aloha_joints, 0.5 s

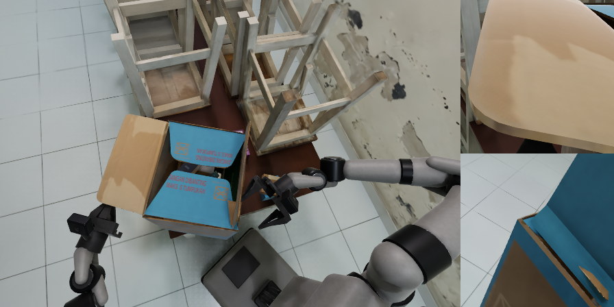R joints -61 96 -78 -137 37 -30 -35, 332 -53 428, 12 95 -28, 93 -1 36, 89. L joints -61 61 -67 -82 79 -19 -45, 610 188 421, 54 -84 -9, -84 -54 2, 0. Torso joints 702. Base. Camera 345 99 1068, 22 -32 -92, -69 -72 9
[-1.069, 1.069, -1.177, -1.435, 1.385, -0.338, -0.788, 0.00, -1.073, 1.671, -1.363, -2.395, 0.652, -0.523, -0.613, 0.99, 0.702, 0.000, 0.000, 0.000]

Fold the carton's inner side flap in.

[-1.069, 1.069, -1.177, -1.435, 1.385, -0.338, -0.788, 0.00, -1.224, 1.655, -1.409, -2.408, 0.726, -0.340, -0.679, 1.00, 0.702, 0.000, 0.000, 0.000]
